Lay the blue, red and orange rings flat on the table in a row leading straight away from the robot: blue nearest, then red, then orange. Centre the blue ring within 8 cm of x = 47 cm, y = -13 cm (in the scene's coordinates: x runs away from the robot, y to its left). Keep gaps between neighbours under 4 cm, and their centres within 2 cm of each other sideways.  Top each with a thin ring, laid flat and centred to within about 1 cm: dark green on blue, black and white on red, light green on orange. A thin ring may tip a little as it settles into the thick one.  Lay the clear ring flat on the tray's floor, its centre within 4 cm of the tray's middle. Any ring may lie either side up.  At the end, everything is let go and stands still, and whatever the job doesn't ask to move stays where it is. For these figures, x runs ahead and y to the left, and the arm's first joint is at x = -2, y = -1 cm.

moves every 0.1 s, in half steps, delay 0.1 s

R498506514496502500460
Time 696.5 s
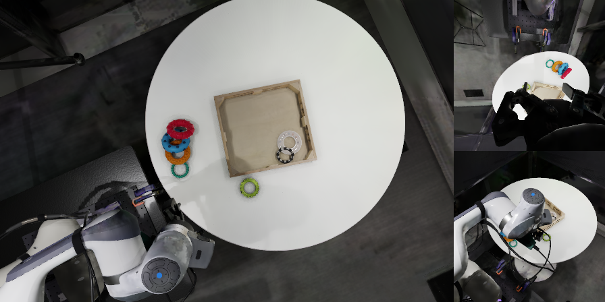C586 R469777219502598520453483586088e353709169

R496512529493502499460
R495524552484504499460
R495534570479508497469
R495542579476508496479
R495548580474510497488
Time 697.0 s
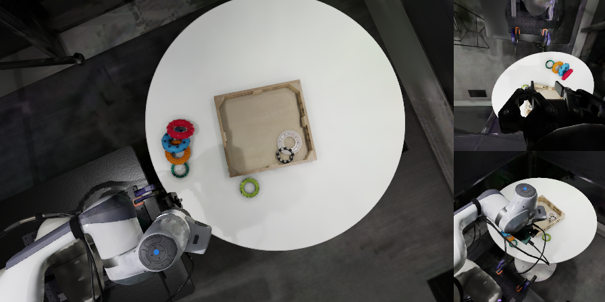C586 R467780226502599513454490588053e355707171

R496550578474510497500
R500552576474510497500
R502552575471510496500
R504550574471510496500
R505546578471510496500
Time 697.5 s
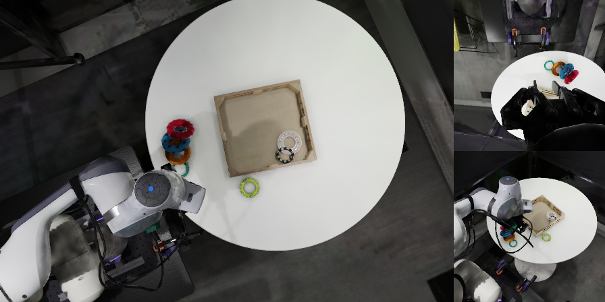C586 R464790240504600497459505591045e362702179

R506546580474508497500
R509546581474508497500
R510548582474508497500
R510548582474510497500
R509548581474510497500
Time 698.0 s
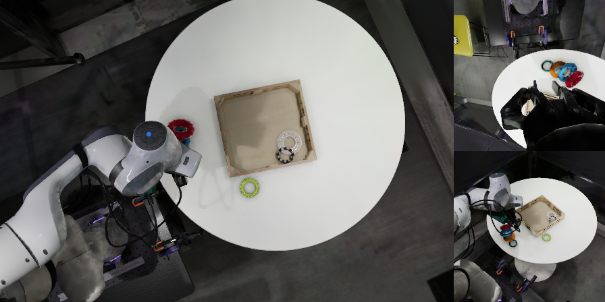C586 R462800254505598480463521591045e375697190

R509548581472510498500
R508550579473510500500
R505550578471512501500
R506550580471512501500
R506552580471512501500
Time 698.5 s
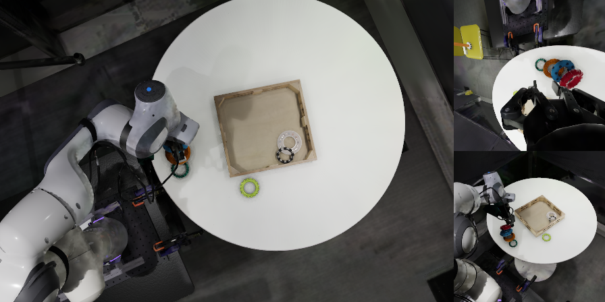C586 R461810268507593465468535588045e393696202

R505552578471512501500
R506538562479510502500
R505534555480508501500
R506526548482508500500
R504520545481506498500
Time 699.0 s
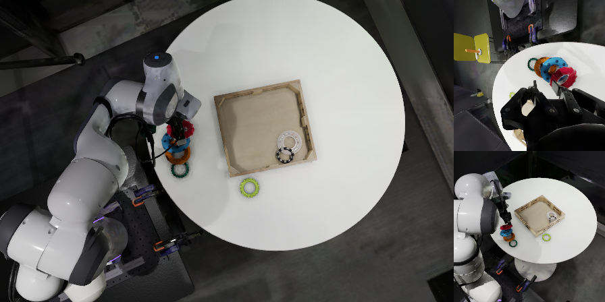C586 R460819279504588453472547584045e413702215

R504516540483506497500
R505510529487504497500
R507508523490504498500
R509504518490504498500
R508502516490504498500
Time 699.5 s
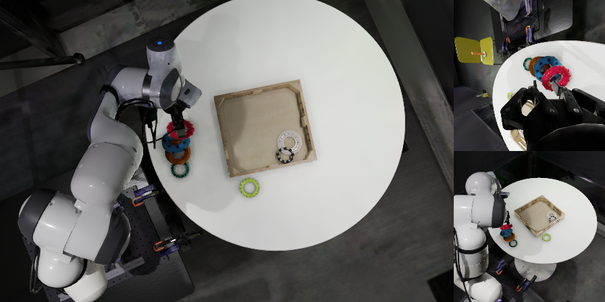C586 R459824284503585447473552581045e421707222

R506504517489504496500
R506506517489504496500
R506506517489502496500
R509504513492502497500
R509498509494502496500
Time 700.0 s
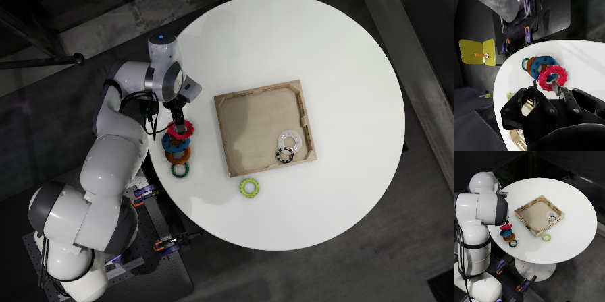C586 R459826287502583444474555580045e424711226

R511494504494502496500
R510490502494502496500
R509490500494502496500
R509490500
R507494501
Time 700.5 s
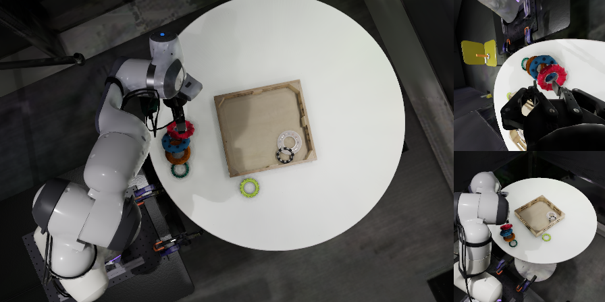C586 R459826288502582443475556579045e426712228

R504496500
R503500501
hold
hold
hold
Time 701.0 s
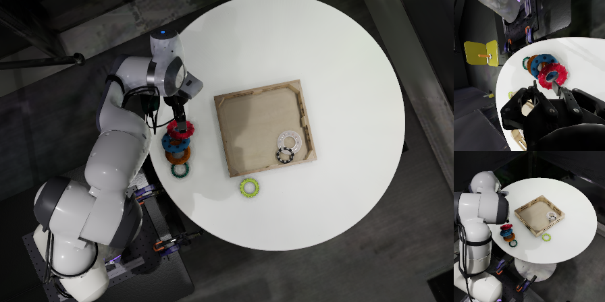C586 R460825288503581441476558578045e426713229

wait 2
R499508494
R498516487
R499528480
R500538473
R500542473
R500544473
R500538478506498499500
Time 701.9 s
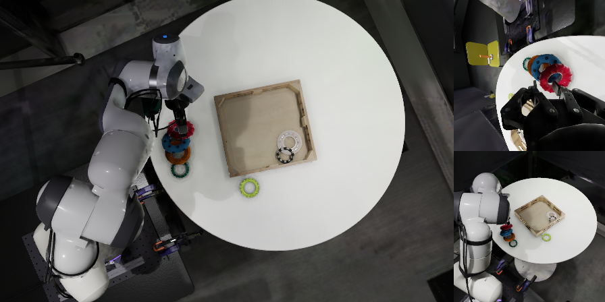C586 R460829285502580440476559577045e427713229

R499534480506498499500
R499526485506498499500
R500520487506500499500
R500514491506500499500
R501510493506500499500
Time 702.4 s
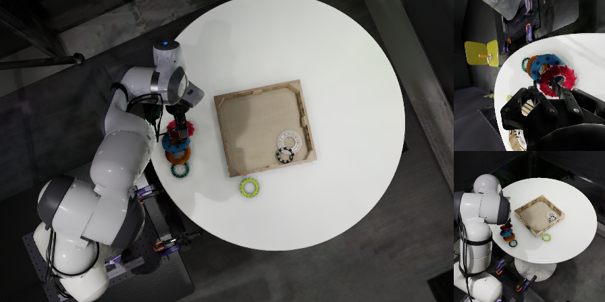C586 R460834282503580440476559577045e427713229

R499508494506500499460
R500508496506500499460
R499504494504500500460
R499500494504498500467
R497496495502498499473
